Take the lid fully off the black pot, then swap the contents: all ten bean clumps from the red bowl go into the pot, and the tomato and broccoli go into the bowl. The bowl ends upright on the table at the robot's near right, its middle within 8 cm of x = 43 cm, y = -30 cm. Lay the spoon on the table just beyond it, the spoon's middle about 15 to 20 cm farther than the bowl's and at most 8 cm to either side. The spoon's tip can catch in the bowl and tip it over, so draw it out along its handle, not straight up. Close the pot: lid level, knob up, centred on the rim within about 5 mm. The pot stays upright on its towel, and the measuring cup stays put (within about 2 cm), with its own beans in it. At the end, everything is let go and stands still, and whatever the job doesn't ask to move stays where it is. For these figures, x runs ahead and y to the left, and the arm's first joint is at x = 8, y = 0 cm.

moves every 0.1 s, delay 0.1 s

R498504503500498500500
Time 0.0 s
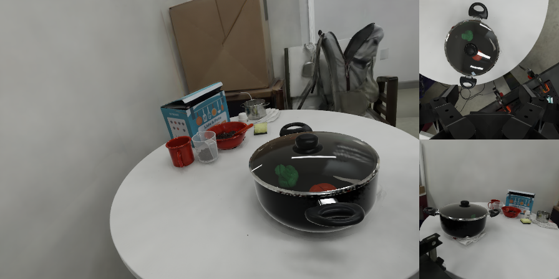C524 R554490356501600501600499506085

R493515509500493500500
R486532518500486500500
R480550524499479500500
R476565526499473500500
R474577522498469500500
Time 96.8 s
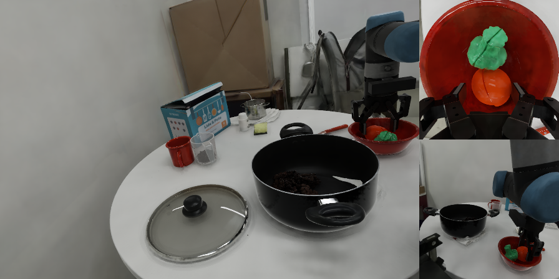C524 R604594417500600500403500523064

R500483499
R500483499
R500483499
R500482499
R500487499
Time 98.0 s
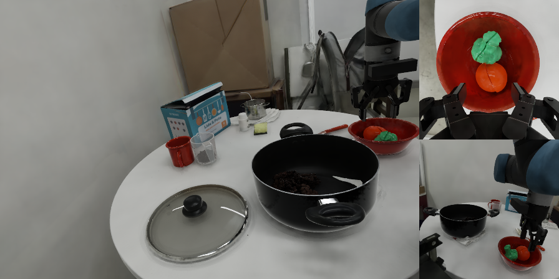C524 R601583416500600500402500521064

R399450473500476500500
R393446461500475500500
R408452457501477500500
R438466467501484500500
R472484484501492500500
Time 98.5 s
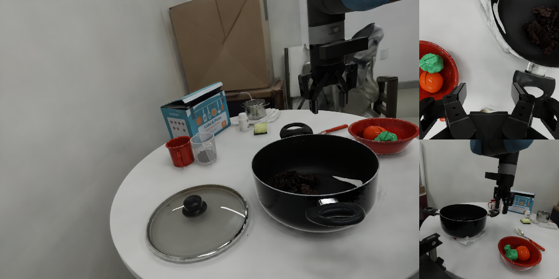C524 R561563402500600500401500488064

R492495496
hold
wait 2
R491501501500498500500
R466505503500492500500
R429511501500482500500
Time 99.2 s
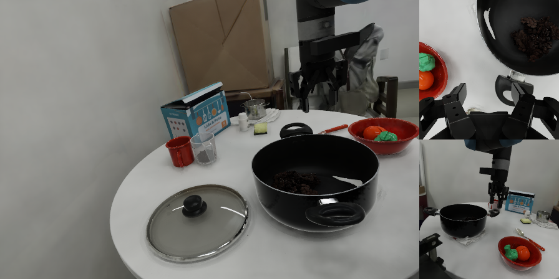C524 R553561400500600500402500481064

R392518493500474500500
R367525477500468500500
R356532457499466500500
R406523466499478500500
R411525454499479499500
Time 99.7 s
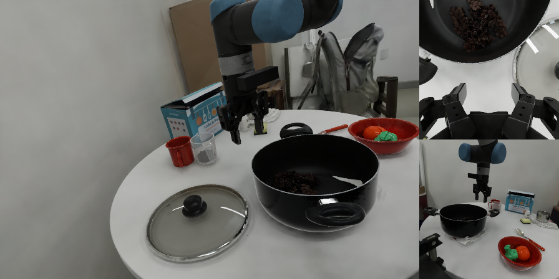C524 R505570392500600500417500444064

R414526446500479500500
R398533429500475500500
R437523449500484500500
R472512475500493500500
R493504493
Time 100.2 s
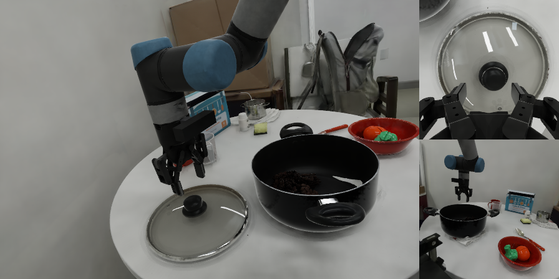C524 R470580370500600500437500422064

R500502499
R500502499
hold
hold
hold
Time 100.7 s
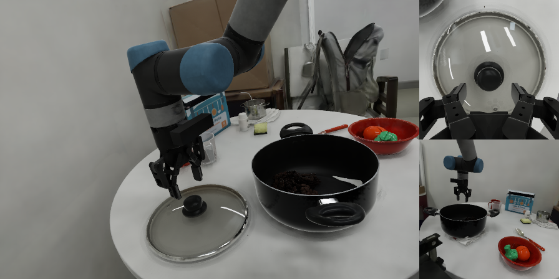C524 R469581369500600500438500422064

hold
R500506500
R500512500
R500515500
R501514499
R501513499
R501512499
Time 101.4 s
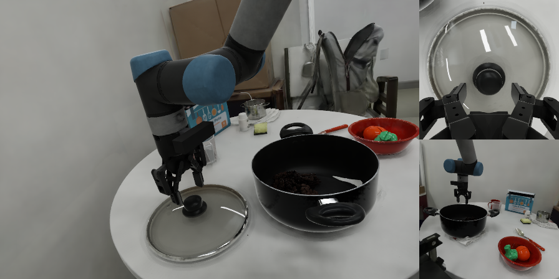C524 R469585369500600500438500422064

R501511499
R501509499
R501509499
R501508499
R501508499
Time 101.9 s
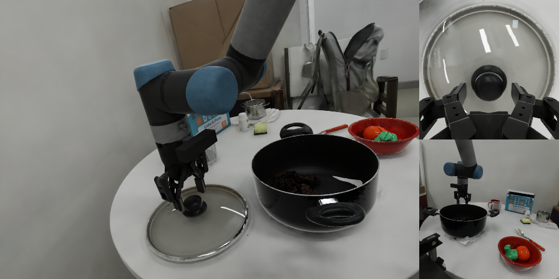C524 R469590369500600500438500422064

R501505499
R501505499
R501504499
R501505499
R501503499500500499460
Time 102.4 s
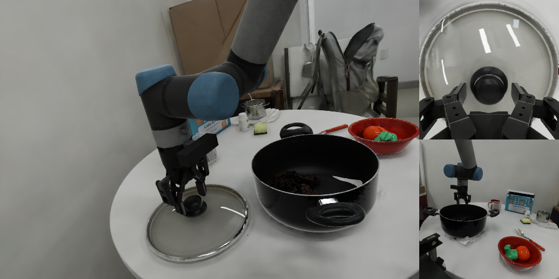C524 R469592369500600500438500422064

R501501499500500499460
R501499500500500500460
R500499500500500500460
R500499500500500500460
R500498500500500500460
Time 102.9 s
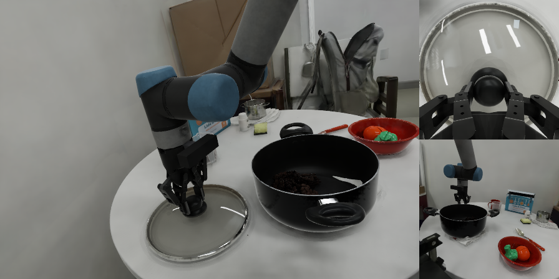C524 R470592368500600500438500422042

R500498500500500500460
R500497500
R500492501
R500487501
R500489501
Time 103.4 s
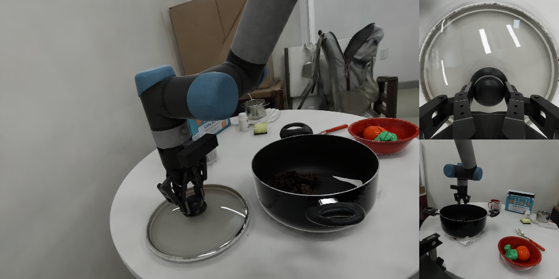C524 R470591368501600500438500422042

R500494501
R500498501
R500498501
R500498501
R500498501
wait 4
R498479501
R497434502500502500490
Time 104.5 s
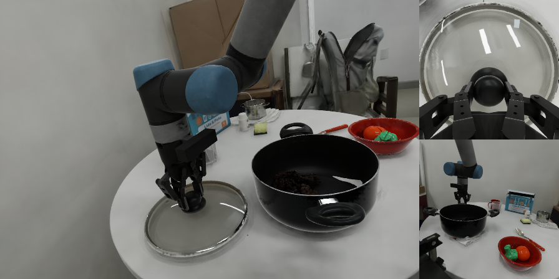C524 R470588369500600500438500422042

R498392501500503500490
R500396500500503501490
R501442499
R499483500
hold
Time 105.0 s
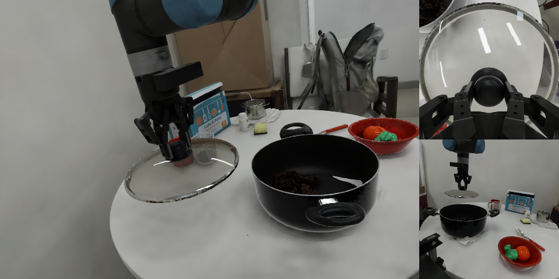C524 R470556368500600500436500424042

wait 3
R507499502500502500490
R528495508500504500490
R559490514500508500490
R586486515500511500490
R603486509500513500490
R609489499500514500490
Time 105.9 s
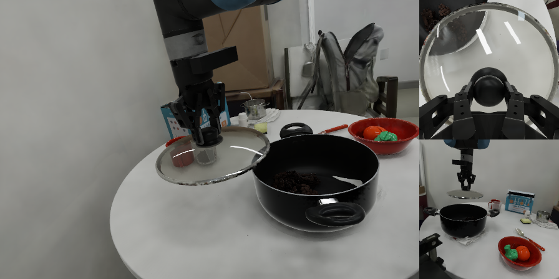C524 R497552373500600500426500432042

R606494490501514500490
R593500482501513500490
R572503480501511500490
R545504484500507500490
R520502493500503500490
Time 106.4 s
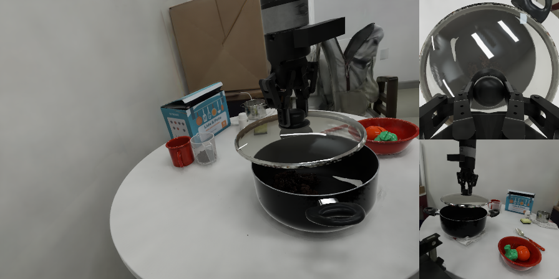C524 R533551367500600500416500446042

R505501498
hold
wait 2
R500506500
R500512500
R501517499
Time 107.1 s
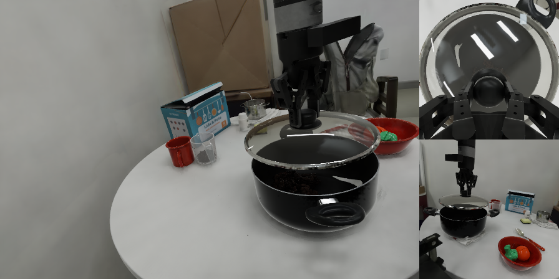C524 R536553366500600500415500448042

R501518499
R501518499
R501518499
R501518499
R501515499
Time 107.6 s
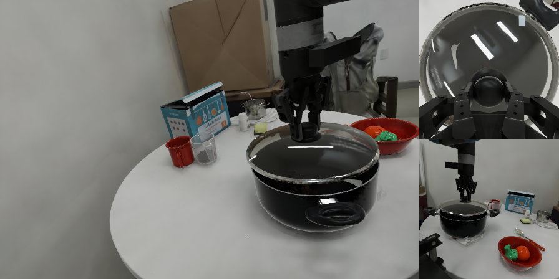C524 R536560366500600500415500448042

R501511499
R501508499
R501505499500500500540
R501504499500500500540
R501502499499500500540
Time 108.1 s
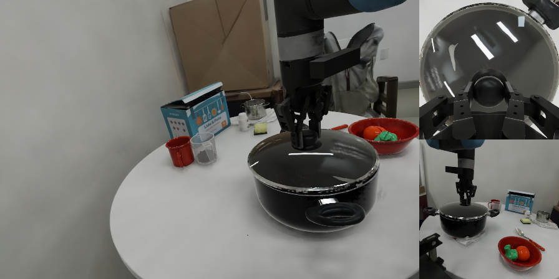C524 R536563366500600501415500448047

R501502499499500500538
R501496499499500500526
R501490499500500500515
R501484499
R500483500
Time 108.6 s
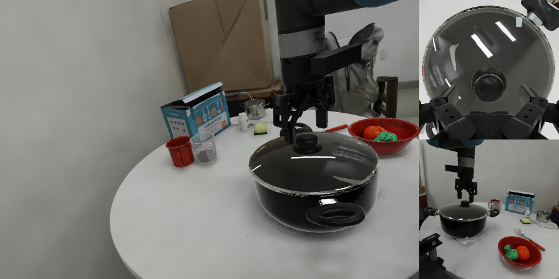C524 R536561365500600500415500448085

R500483500
R500483501
R500483500
R499482501
R499486501
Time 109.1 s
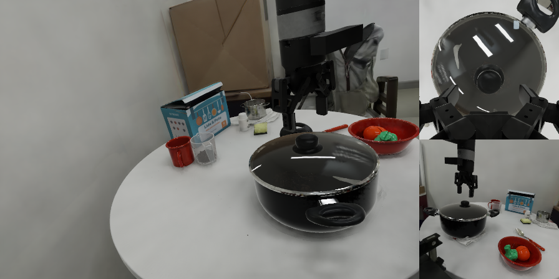C524 R536554365500600500415500448085

R499486501
R500486500
R500483500
R500483500
R499482501
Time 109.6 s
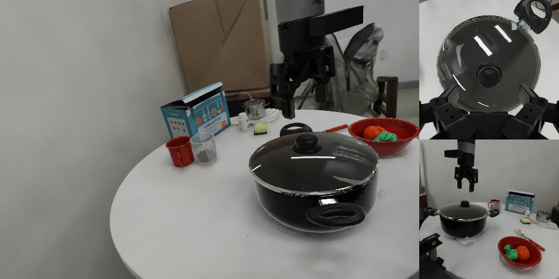C524 R536547365500600500415500448085

R499482501
R500488501
R500494500
hold
hold
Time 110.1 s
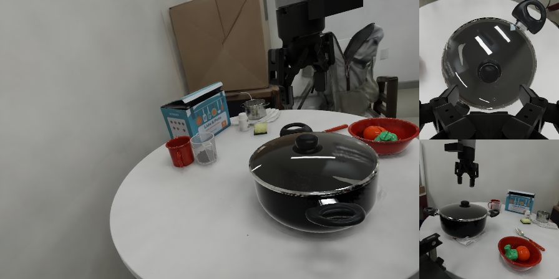C524 R536542365500600500415500448085

hold
hold
hold
hold
hold
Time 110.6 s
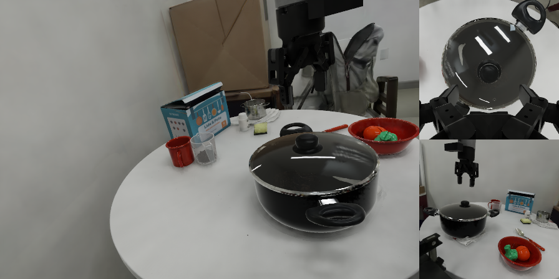C524 R536542365500600500415500448085

hold
hold
hold
hold
hold
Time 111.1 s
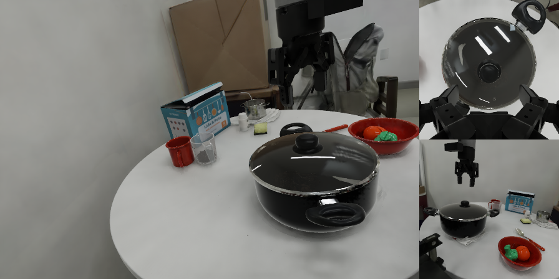C524 R536542365500600500415500448085

done
